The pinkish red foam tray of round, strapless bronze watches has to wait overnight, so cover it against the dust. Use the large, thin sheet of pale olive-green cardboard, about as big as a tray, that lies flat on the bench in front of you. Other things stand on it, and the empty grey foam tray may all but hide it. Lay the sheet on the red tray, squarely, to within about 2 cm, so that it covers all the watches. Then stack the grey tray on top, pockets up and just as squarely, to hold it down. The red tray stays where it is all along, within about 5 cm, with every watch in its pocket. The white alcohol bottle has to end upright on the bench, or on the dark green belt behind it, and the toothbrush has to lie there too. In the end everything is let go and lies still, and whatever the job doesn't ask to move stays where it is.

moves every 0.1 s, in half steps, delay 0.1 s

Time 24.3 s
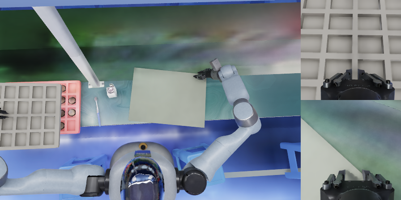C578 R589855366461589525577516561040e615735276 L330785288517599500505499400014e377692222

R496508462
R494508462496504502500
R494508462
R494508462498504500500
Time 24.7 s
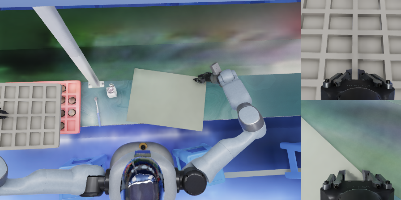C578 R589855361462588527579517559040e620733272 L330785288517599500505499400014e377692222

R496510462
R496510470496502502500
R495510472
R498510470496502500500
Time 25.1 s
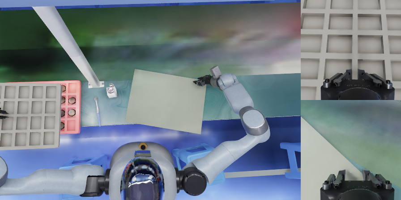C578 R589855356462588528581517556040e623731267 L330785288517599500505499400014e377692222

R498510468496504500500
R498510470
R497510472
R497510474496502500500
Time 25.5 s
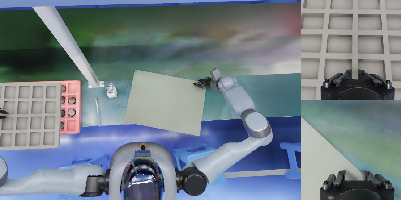C578 R589855353463588529582517555040e624731265 L330785288517599500505499400014e377692222

R497510474
R497510476
R499510476
R499510476498502500500
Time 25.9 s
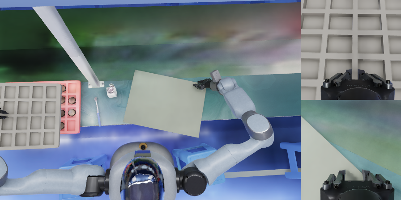C578 R588855351463588529583517554040e626730263 L330785288517599500505499400014e377692222

R499510476e502490496
R499510476e500490498
R499510478
R499510476496502500500
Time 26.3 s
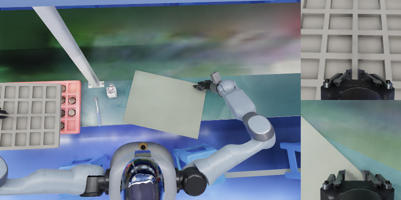C578 R588855349463588530583517553040e626729261 L330785288517599500505499400014e377692222

R499510476
R499510476
R499510476
R499510480
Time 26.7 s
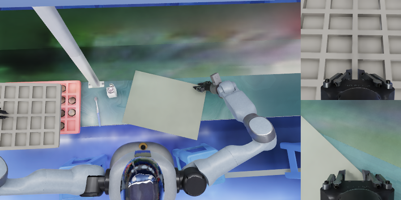C578 R588855347463588530584517552040e627729260 L330785288517599500505499400014e377692222

R499510484
R499510486
R499510486
R499510486
R499510486
R499510486
R499510486
R499510476496502498500
R498512466496504498500
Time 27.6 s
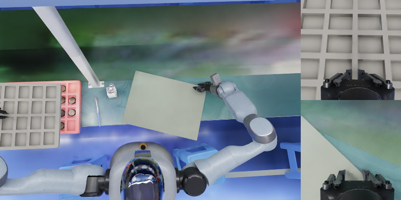C578 R588855346464588531584516551040e628729259 L330785288517599500505499400014e377692222

R496512460496504500500
R494510456496504502500
R494510454496504502500
R494510454496504500500
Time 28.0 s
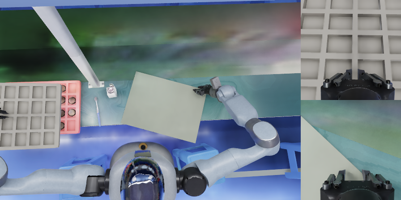C578 R588855341465588532586517548040e631729254 L330785288517599500505499400014e377692222

R494510456496504500500
R492510454496504500500
R494510460
R494510460496502502500
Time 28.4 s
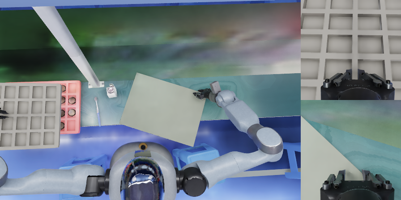C578 R588855336467588533588516545040e633729248 L330785288517599500505499400014e377692222

R494510458496504502500
R494510454496506500500e507494476
R494510458e505492482
R494510458496502500500
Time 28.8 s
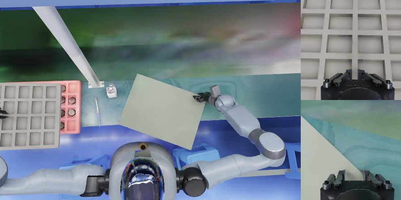C578 R587855330468588534589516542040e635729243 L330785288517599500505499400014e377692222

R494510458496504500500
R494508460
R494508464496502502500
R496508468
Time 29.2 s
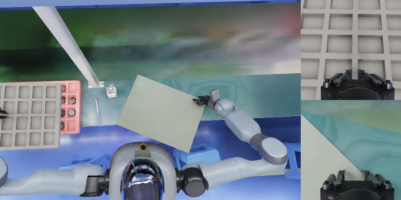C578 R587855326468588535590516540040e637730238 L330785288517599500505499400014e377692222

R497504478
R497498488e498490502
R502468494498504506500e505494472
R506436496497506512500
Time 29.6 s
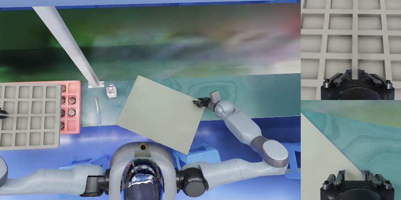C578 R587853322468588534590518539040e638731233 L330785288517599500505499400014e377692222

R513416491499510524500
R515408481500512534500
R511446489501510522500
R514482503502506504500
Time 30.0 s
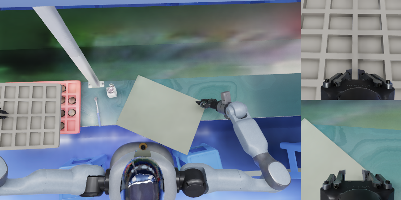C578 R589838319455583534588534533040e641742214 L330785288517599500505499400014e377692222

hold
hold
hold
hold
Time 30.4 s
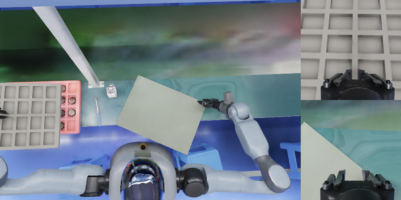C578 R590837319455582535588535532040e640744211 L330785288517599500505499400014e377692222

R498504496500500502500e500502496
R499512478495504512500e499510484
R500522454491508524500e496522464
R505532434488514533500e493532448
R504534420486518543500e489540433
